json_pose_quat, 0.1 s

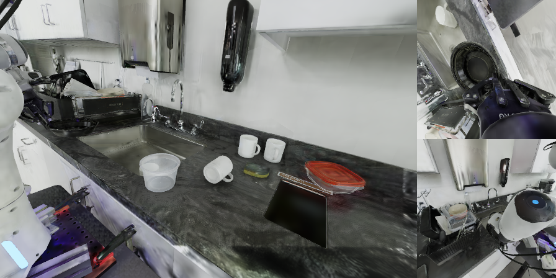R 459 -231 70, -20 -35 -92, 49 78 -40, 12. Camera -461 -2 336, 48 -80 -35, -84 -54 10
{"arm": {"position": [0.459, -0.231, 0.070], "rotation": [0.051, -0.269, -0.941, 0.199], "gripper": 0.012}}

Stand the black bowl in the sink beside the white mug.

{"arm": {"position": [0.457, -0.230, 0.078], "rotation": [0.059, -0.261, -0.943, 0.198], "gripper": 0.000}}
